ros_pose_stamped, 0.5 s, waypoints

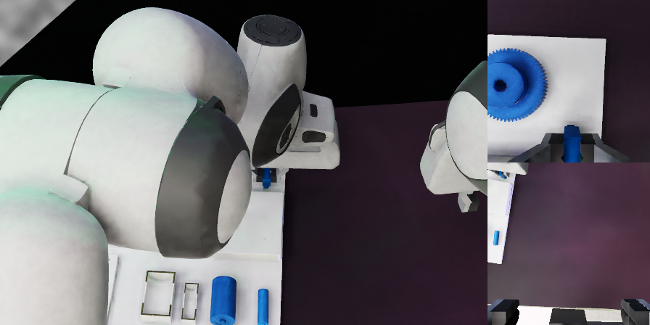R 325 -255 303, -4 0 -100, -1 -100 0, 78. L 588 -49 31, 0 0 -100, -16 -99 0, 11. Camera -113 78 968, 61 -8 -79, -13 -99 0
right_pose: {position: {x: 0.3249, y: -0.2554, z: 0.3030}, orientation: {x: 1.000, y: -0.006, z: -0.018, w: 0.001}}
right_gripper: {position: 0.0780}
left_pose: {position: {x: 0.5881, y: -0.0493, z: 0.0307}, orientation: {x: -0.997, y: 0.079, z: 0.000, w: 0.002}}
left_gripper: {position: 0.0110}

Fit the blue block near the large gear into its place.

left_pose: {position: {x: 0.5736, y: 0.0276, z: 0.0562}, orientation: {x: -0.997, y: 0.083, z: 0.002, w: 0.000}}
left_gripper: {position: 0.0000}
